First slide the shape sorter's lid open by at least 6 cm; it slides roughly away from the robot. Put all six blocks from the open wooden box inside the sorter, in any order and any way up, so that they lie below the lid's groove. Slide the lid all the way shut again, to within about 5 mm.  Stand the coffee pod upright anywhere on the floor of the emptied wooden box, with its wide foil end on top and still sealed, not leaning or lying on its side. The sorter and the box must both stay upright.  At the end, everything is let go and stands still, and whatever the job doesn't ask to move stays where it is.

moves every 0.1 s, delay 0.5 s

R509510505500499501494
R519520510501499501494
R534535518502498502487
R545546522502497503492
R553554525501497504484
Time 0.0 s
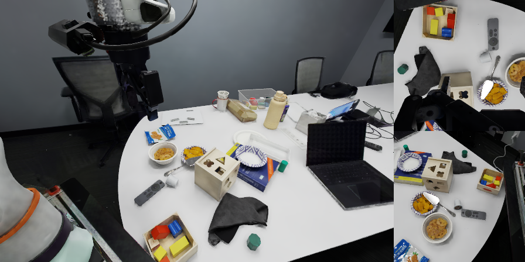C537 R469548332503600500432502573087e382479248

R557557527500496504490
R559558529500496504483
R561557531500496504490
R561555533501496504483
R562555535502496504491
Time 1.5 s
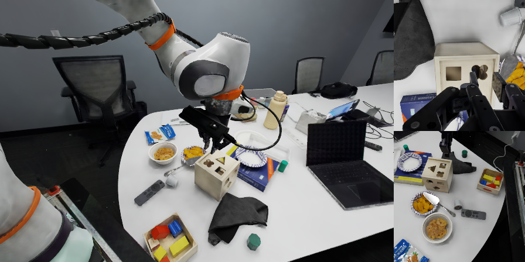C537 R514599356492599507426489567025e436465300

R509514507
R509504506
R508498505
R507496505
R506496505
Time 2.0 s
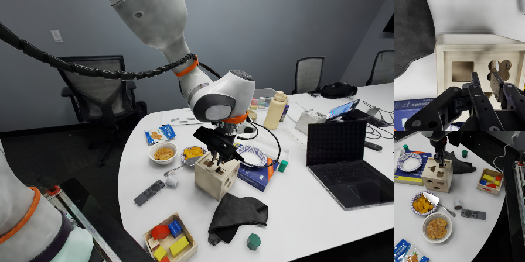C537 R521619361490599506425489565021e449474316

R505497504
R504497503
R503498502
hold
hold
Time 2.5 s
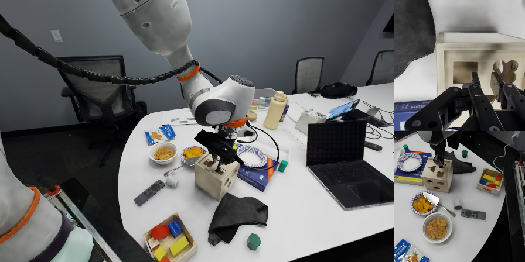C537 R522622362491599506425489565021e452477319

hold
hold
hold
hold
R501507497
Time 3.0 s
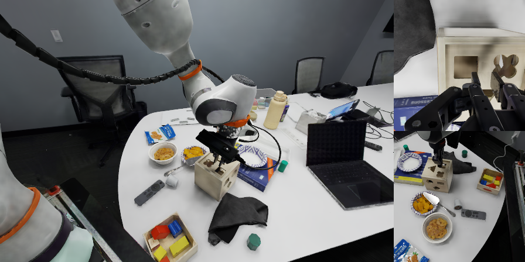C537 R523621363491599508425488565021e452477318

R503513495
R503517495
R502518495
R501517498
R501516500
R501514501
R502514501
R506512505
R510511509
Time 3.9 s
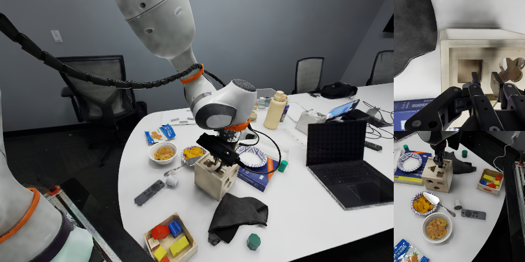C537 R523624361491599508425488565021e454478319

R514512514
R516513517
R521514522
R524514526
R526515528498502503500
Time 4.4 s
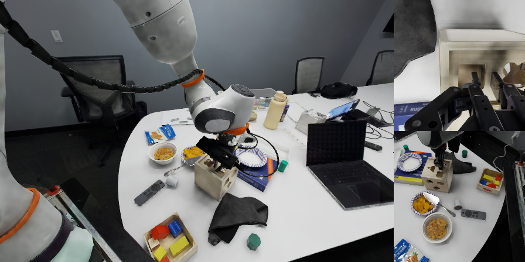C537 R524627362492599508425488565021e455480321

R527515529497502503500
R525514527497502503500
R522513523496501503500
R518512519496501503500
R515510516496501503500
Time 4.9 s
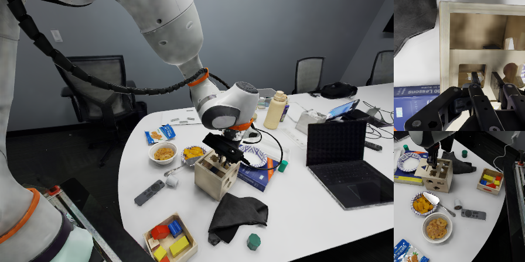C537 R531627370494599510424489563021e458483324

R512509513495501503500
R510508511495501503500
R503495504495501502500
R497482497495501502500
R487474483493502502500
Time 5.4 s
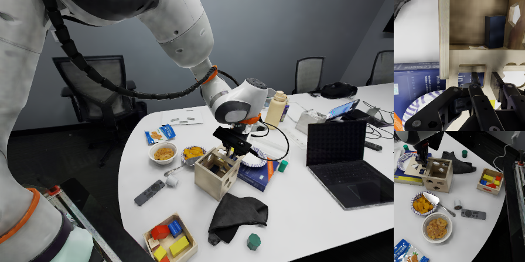C537 R540627380494599512424488564021e462490328

R478469472491503502500
R464470453487506502500
R453474439484507501500
R442482428484508501500
R435487423484508501500
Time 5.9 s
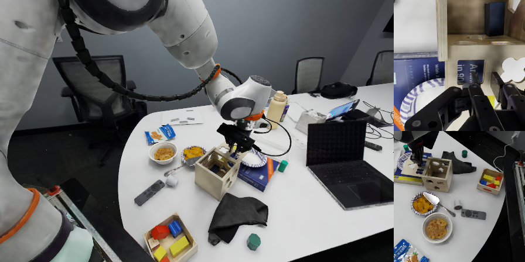C537 R543626384493599511424487564021e463492329

R432493419486507501507
R432497419488507500507
R433499419489507499509
R433500420490507498500
R433499422490506498506
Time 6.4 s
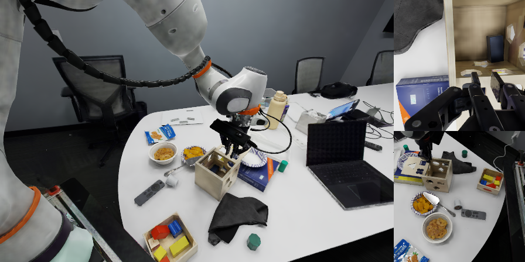C537 R534619369492600499428495570021e456483324

R433499424491506498500
R434500427491506498506
R436501430492506498500
R444510441494505498505
R453518452496505498500
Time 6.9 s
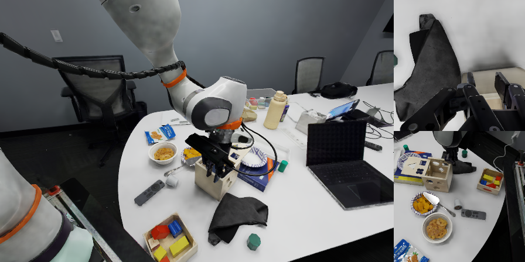C537 R513621340490598484434506575032e446472314

R466528464498504498500
R477535471498503498500
R487532478
R494529482497501499500
R498519488
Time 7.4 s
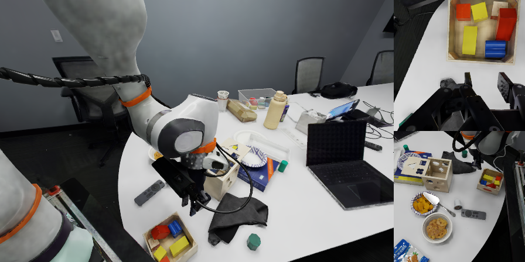C537 R493624314490596473438515577039e440466303

R499512493
R500506497
R501502499
R502501499
R502501499
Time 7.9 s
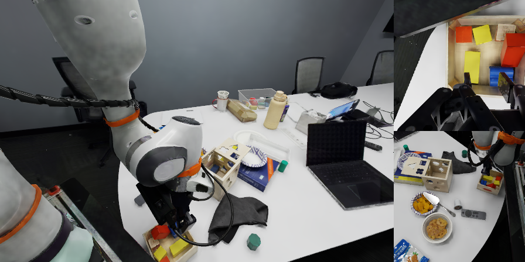C537 R485634306491596473440516578040e444468306

R501501498
hold
hold
hold
hold
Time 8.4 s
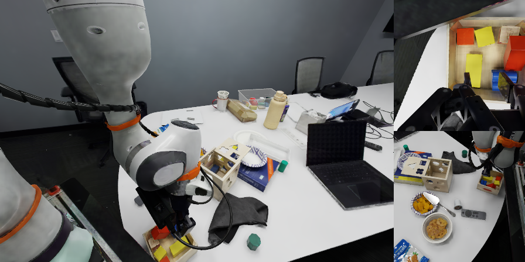C537 R485636305491596472439517578040e446470309

hold
hold
hold
R500508496502499500500
R501516492505499499500
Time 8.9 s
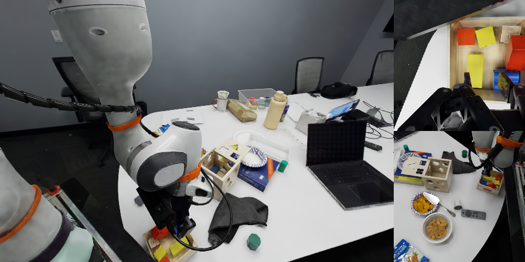C537 R485636304491595472441517579040e447470309

R500527489505499498500
R497534486504499498500
R495535487502498498500
R495534489501498498500
R496529491
R499525493
R502521494
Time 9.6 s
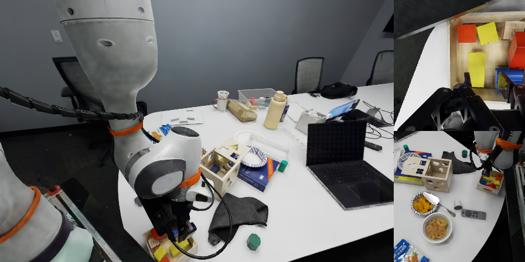C537 R486640303492597475442516580040e451473311

R503519494
R503517495
R503517495
R500508496
R498500496
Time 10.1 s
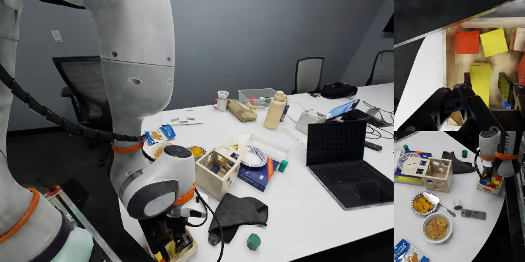C537 R484651300494597477441516579040e461483319

R498497497500499499460
R498496498500499499460
R497497498500499500462
R496497499500499500469
R496497499500499500469
